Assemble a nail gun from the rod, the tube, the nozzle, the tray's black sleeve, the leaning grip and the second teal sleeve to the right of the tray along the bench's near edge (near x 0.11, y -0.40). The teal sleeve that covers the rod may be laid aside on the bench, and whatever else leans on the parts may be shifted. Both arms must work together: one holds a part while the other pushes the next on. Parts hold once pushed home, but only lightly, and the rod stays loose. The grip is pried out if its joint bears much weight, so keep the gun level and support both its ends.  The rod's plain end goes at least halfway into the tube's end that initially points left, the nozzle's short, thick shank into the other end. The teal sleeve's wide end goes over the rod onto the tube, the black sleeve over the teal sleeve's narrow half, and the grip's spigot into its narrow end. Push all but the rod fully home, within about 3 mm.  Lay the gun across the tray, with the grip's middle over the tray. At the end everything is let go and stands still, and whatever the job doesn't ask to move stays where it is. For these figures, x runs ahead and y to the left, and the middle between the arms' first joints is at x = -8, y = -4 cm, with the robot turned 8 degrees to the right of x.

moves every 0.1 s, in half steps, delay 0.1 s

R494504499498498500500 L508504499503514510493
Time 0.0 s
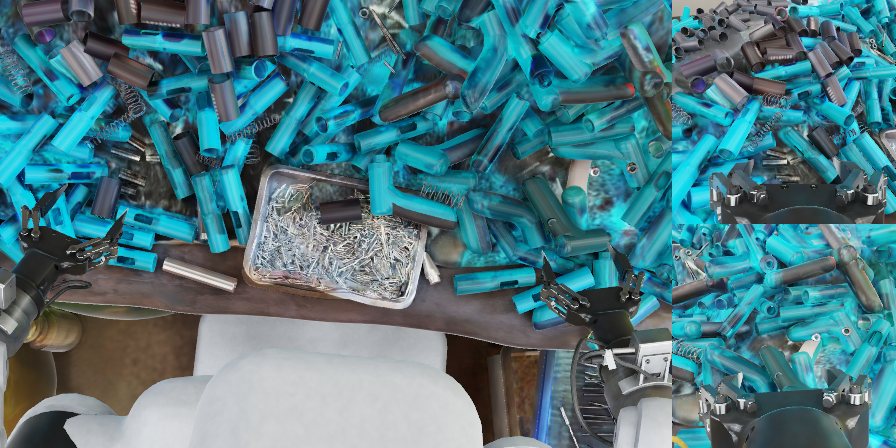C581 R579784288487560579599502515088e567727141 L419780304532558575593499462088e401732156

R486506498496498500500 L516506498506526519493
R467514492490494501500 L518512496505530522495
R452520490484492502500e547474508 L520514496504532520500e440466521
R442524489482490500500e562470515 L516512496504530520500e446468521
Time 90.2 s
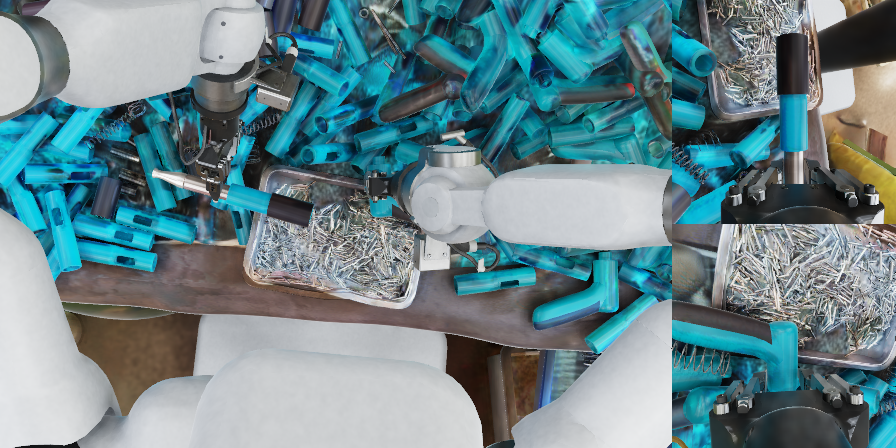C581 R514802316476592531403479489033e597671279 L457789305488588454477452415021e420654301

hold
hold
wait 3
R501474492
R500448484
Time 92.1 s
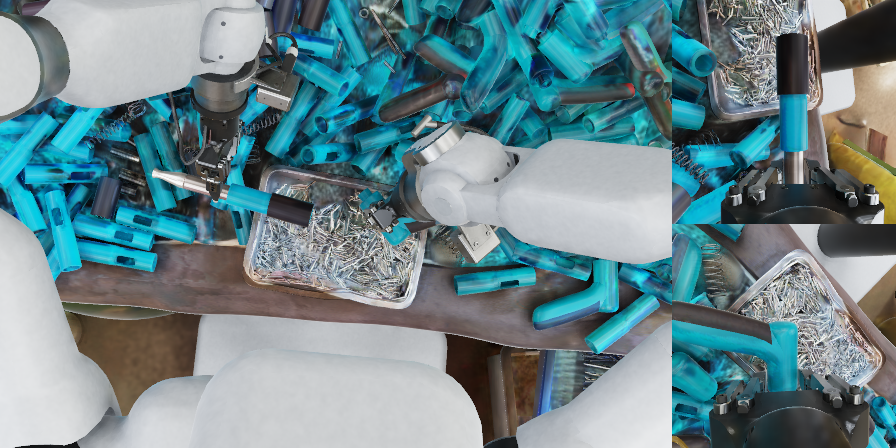C581 R511789300472596507429483432033e597658273 L457789305488588454477452415021e420654301

R499496490499464494490 L516500496
R496496484497462494490e448456520 L531500492
R496496486497464494490e436448522 L537502491
R503496492499468494490 L531504490
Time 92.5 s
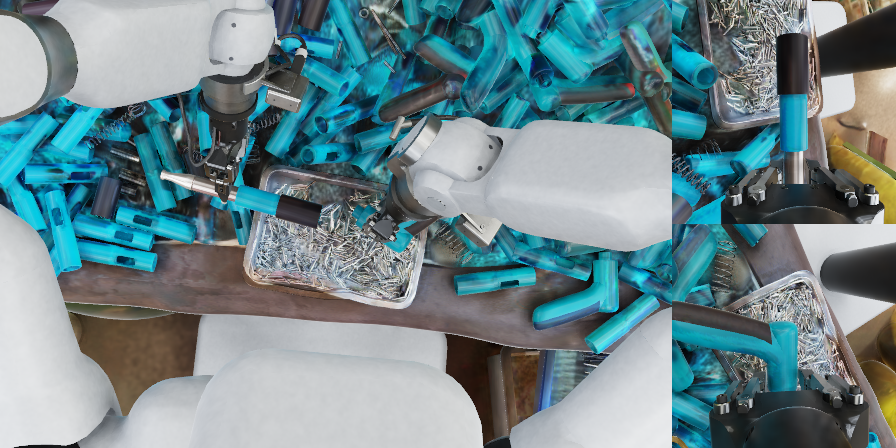C581 R510789296474597496450483415033e591654276 L461788304488588454477452415021e422654302

R501498496500480496490 L520504496
R499498492500478496490e447464513 L510502499
R495496489498472496490e433456514
R500498496500478496490
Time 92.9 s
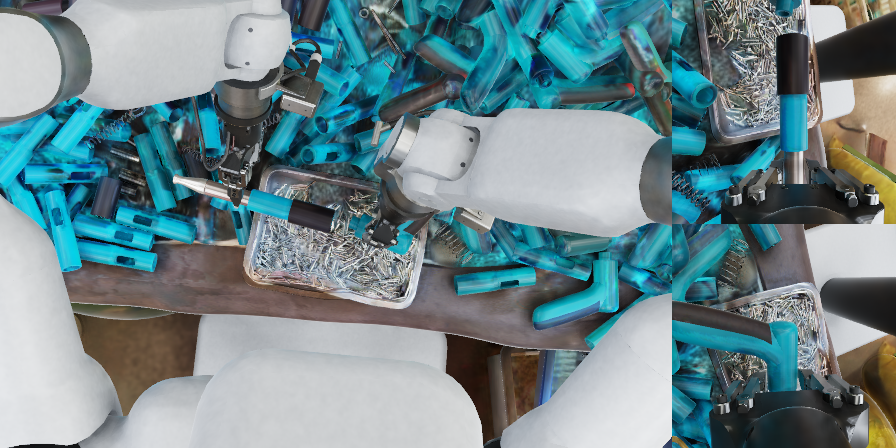C581 R509788293478597490467483407033e582648279 L465789303488588454477452415021e424655302

R497500504502492498490
R493500505e468482506
R489498505e465482506
R493498509500498498490
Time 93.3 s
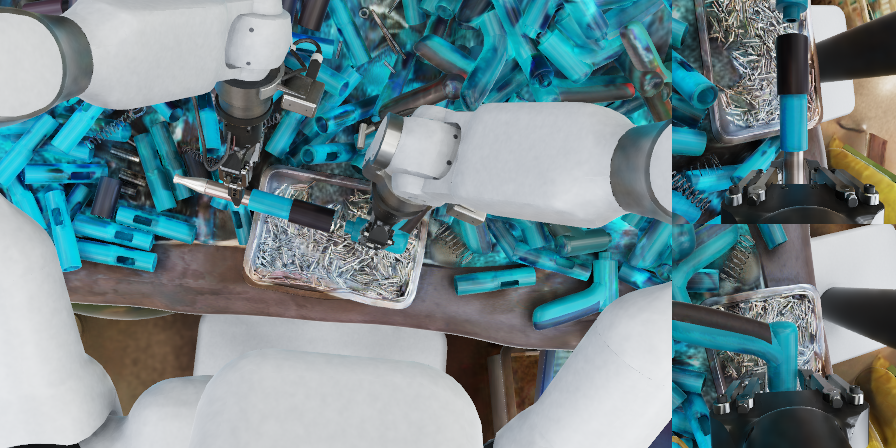C581 R508788292480597488473483405033e575644280 L465789303488588454477452415021e424655302

R493500507
R495500507
hold
hold
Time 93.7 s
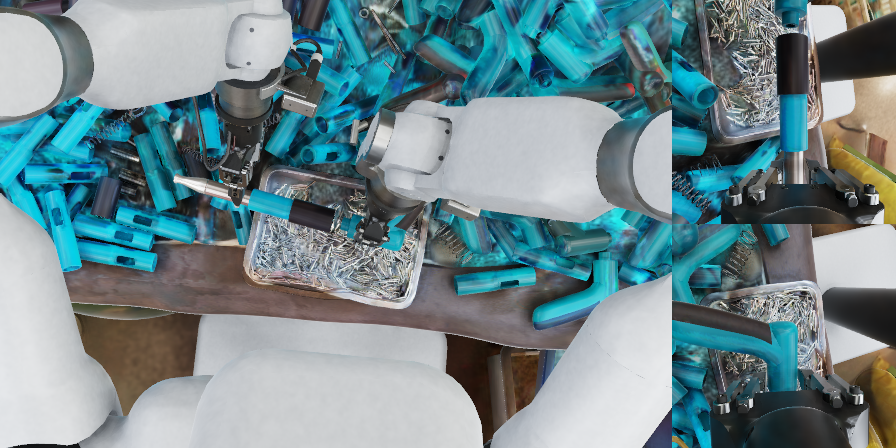C581 R507788293480597488473483405033e572643281 L465789303488588454477452415021e424655302

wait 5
R494500499
R490500499
R488500499
R492500501
R492500501
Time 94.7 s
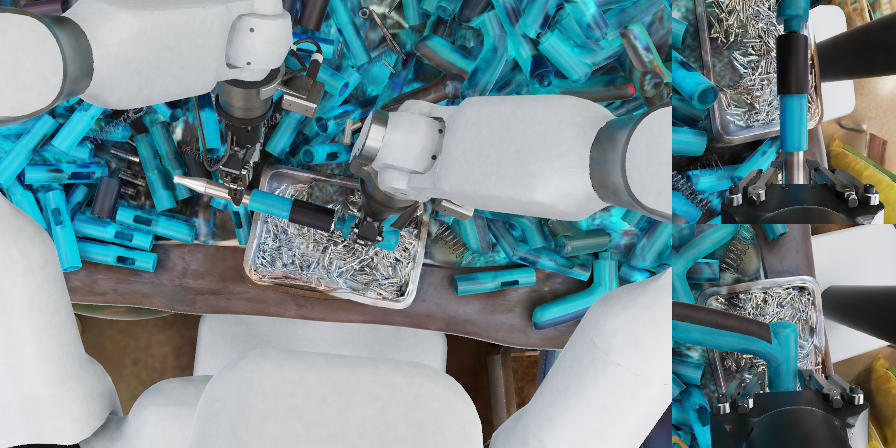C581 R505788293480597488473483405033e571643282 L465789303488588454477452415021e424655302

R490500503e482496504
R492500503e484496504
R497500504
R495498507
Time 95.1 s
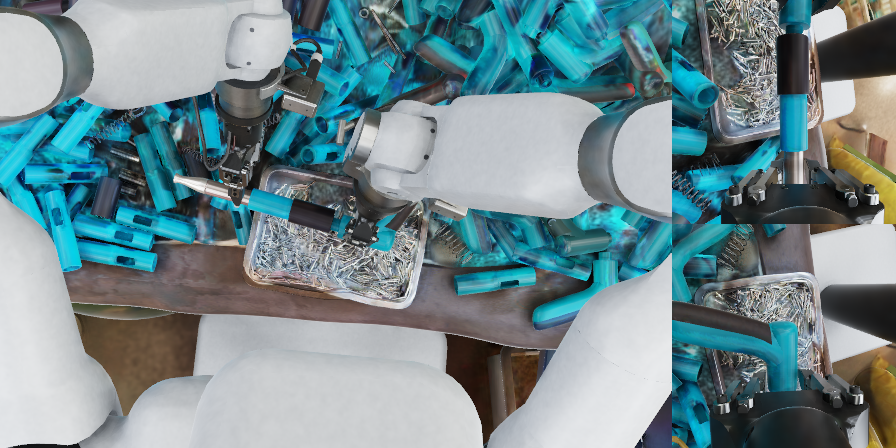C581 R503788293481597488474483405033e569643283 L465789303488588454477452415021e424655302

R495496505
R493494505
R493492505
R491492505
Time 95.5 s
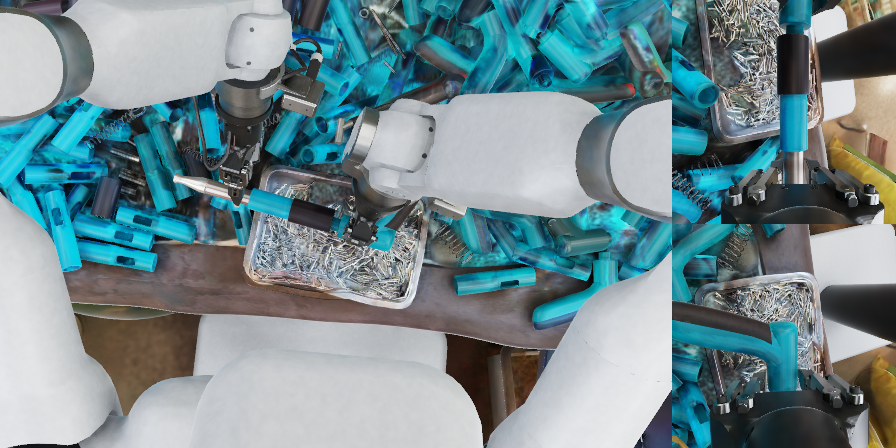C581 R503788293481597487473483405033e568643283 L465789303488588454477452415021e424655302

R489496507503500506490
R487500508505500511490
R485502508506500515490
R500500500500500500490 L504498498
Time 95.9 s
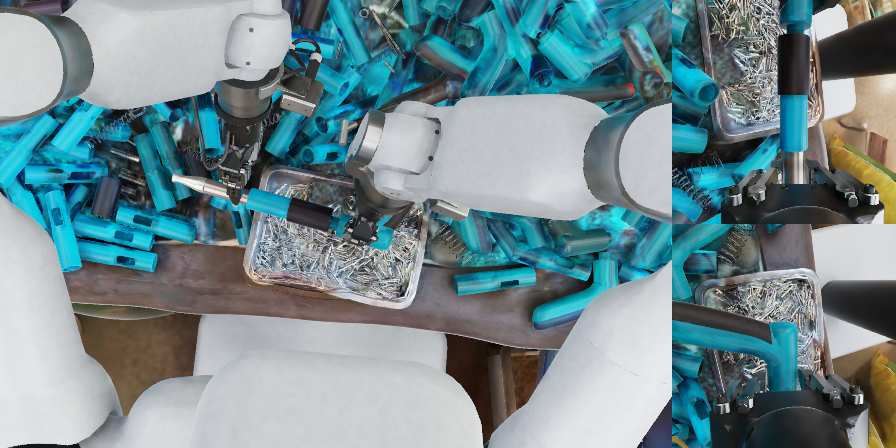C581 R503788293478597489474483405033e570643282 L464789303487588454477452415021e424655302

R500500500500500500490 L504498498
R497498504
R494498503
R496498502
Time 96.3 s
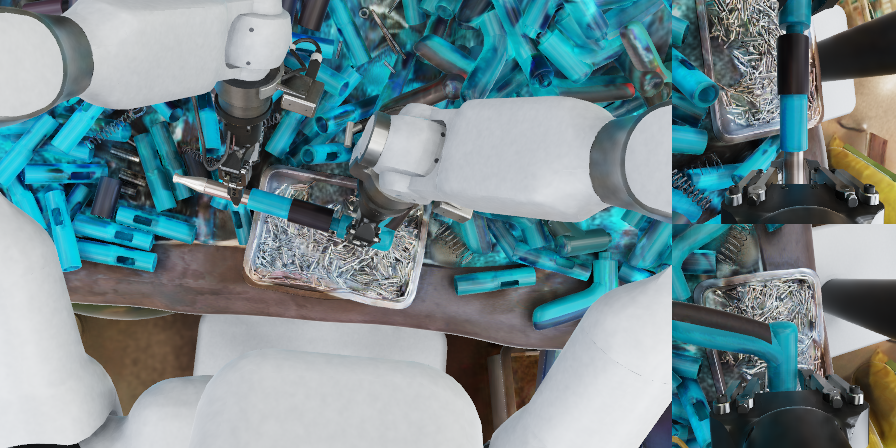C581 R503788293477597489474483405033e571644282 L465789303487588454477452415021e424655302

R496498502
R500498504502500504490
R505496505503502506490
R514496502500502502490
R520498498500500496490
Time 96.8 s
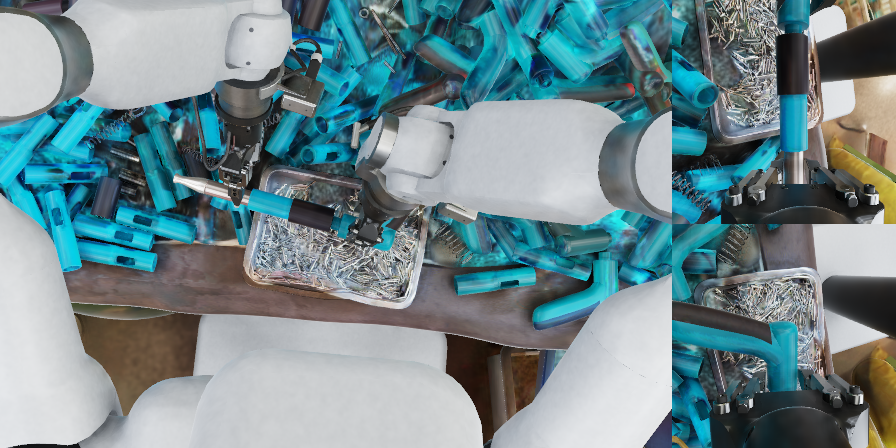C581 R504788293475596490474483405033e573644281 L465789303488588454477452415021e424655302

R520500496499500494490
R518502496 L496502502
R516502496500500496490
R506500497497500494490
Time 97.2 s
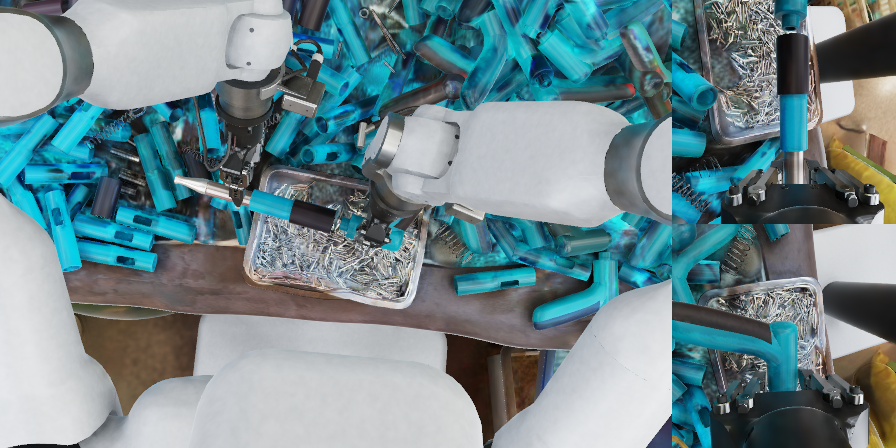C581 R507788293477597489474483405033e573643280 L465789303488588454477452415021e424655302

R496500500497500494490
R491500505
R492502503
hold
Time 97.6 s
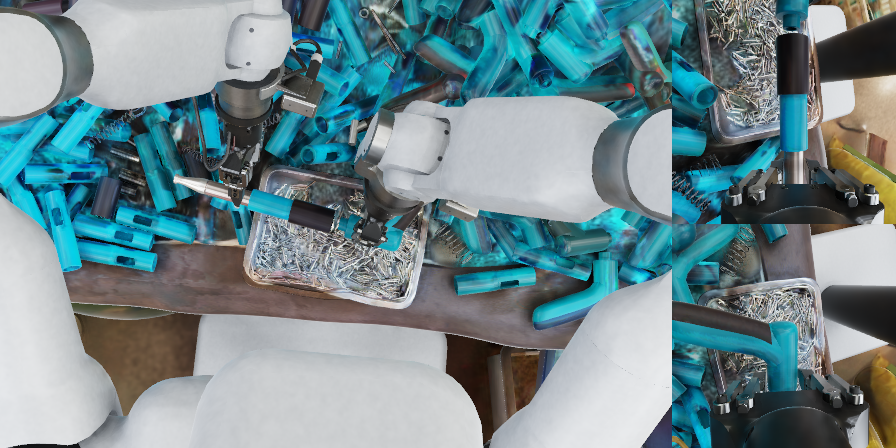C581 R506788293480597488473483405033e571642281 L465789303488588454477452415021e424655302

hold
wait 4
R498500500500500498490
R496500500
R490500501
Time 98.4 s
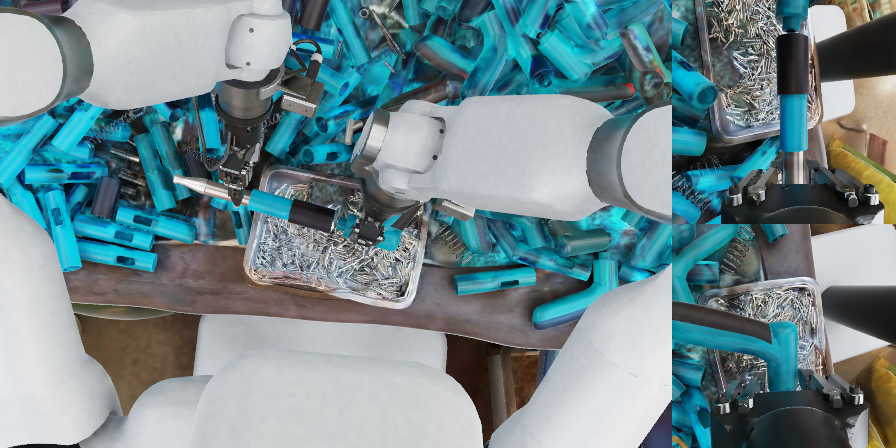C581 R505788293481597488473483405033e570642282 L465789303488588454477452415021e424655302

R490500501
R492500501
R494500503
R494500503
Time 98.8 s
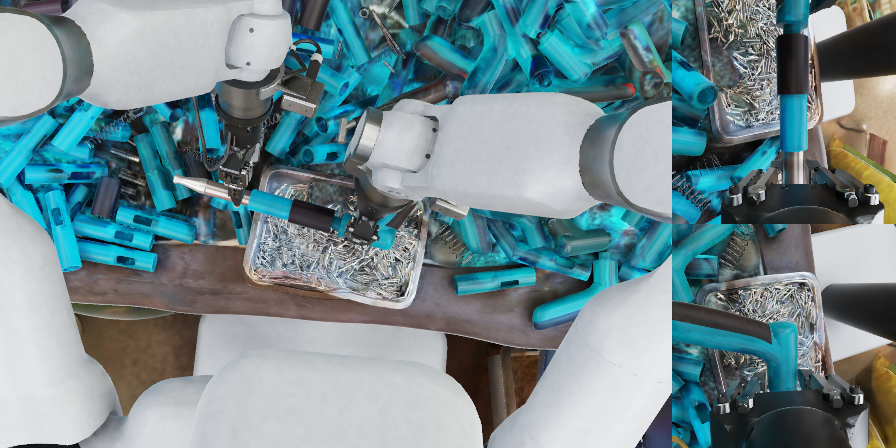C581 R504788294481597488473483405033e569643282 L465789303488588454477452415021e424655302

R494496503
R496494500
R496494500
R496494500
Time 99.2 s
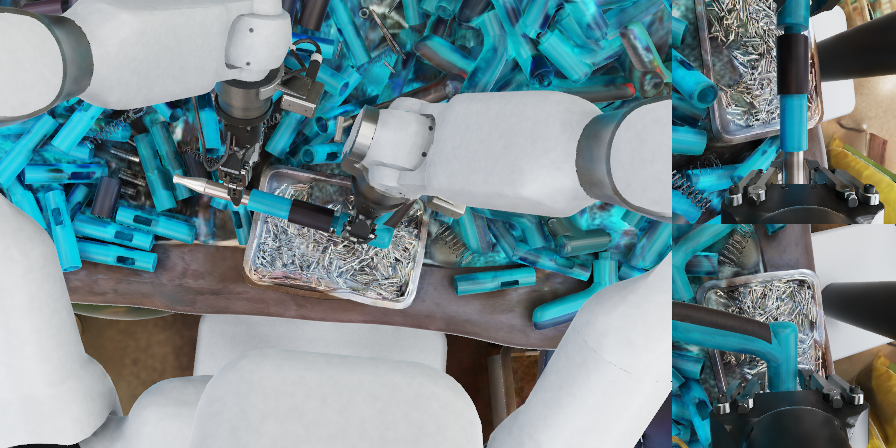C581 R503788294481597488473483405033e568643283 L465789303488588454477452415021e424655302

R494498501502500504490
R492504503503500510490
R494506501503500512490
R494504499501500512490
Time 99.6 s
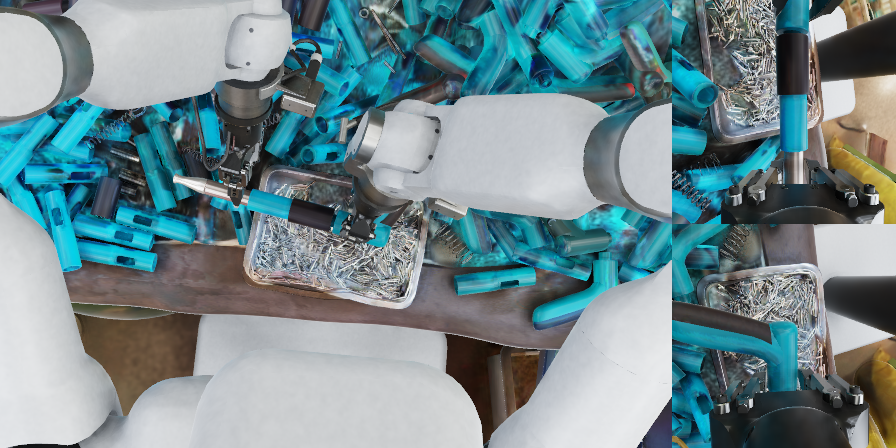C581 R501788295476597490474484405033e570643282 L465789303488588454477452415021e424655302

R492502499501500506490
R490502499
R488500501500500502490e509512505
R488498503e512512503
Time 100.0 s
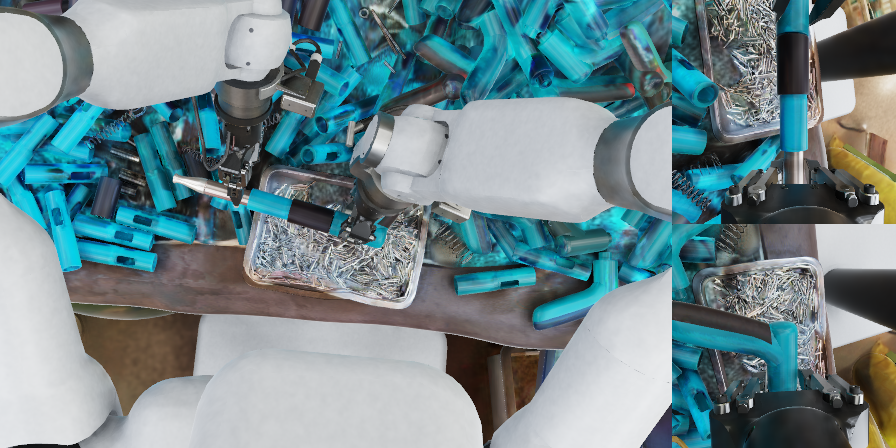C581 R500789294473596490474483405033e573645282 L464789303487588454477452415021e424655302

R490498503
R492496503
R492496503 L504498500
R492496503 L504498500
R492496503 L504498500
R492496503 L504498498
R492496503 L504498498
R492496503 L504498500
R490510487502492504490 L501512472500492500490
R490524471502482504490 L497524444500482502490
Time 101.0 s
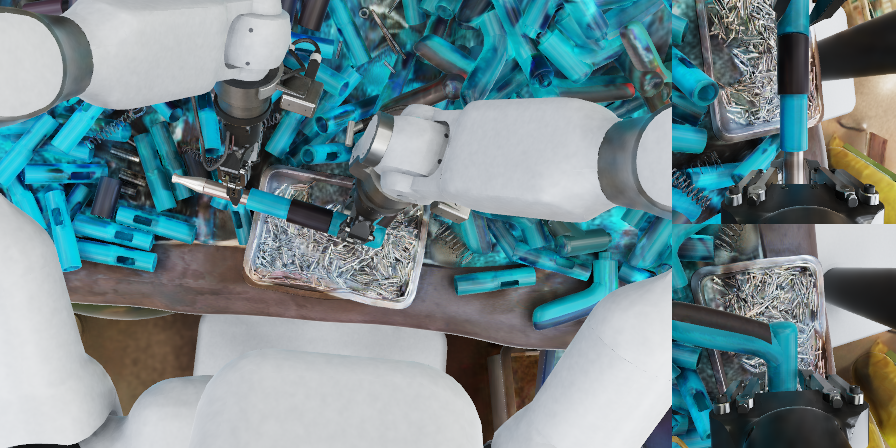C581 R500789294473596491475484405033e574647283 L464790303488588455478453414021e423655302

R489524463499484504490 L496522436496484500490
R489524463497484504490 L497522440496486500490
R490524467498484502490 L499524444498484500490e498494496
R490522467498486502490e506532515 L499522444498488498490e510488497
